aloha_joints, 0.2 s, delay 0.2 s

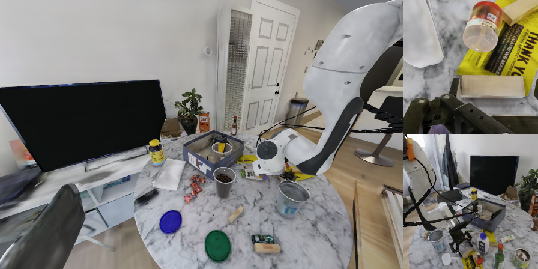R joints 17 35 -15 -134 -62 143 -22, 419 -112 22, -8 -67 -74, -100 10 1, 88. Camera 330 533 530, 65 -61 -44, -69 -72 -3
[0.293, 0.606, -0.266, -2.341, -1.085, 2.497, -0.390, 1.00]

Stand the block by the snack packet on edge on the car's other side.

[0.281, 0.627, -0.265, -2.330, -1.119, 2.522, -0.367, 1.00]
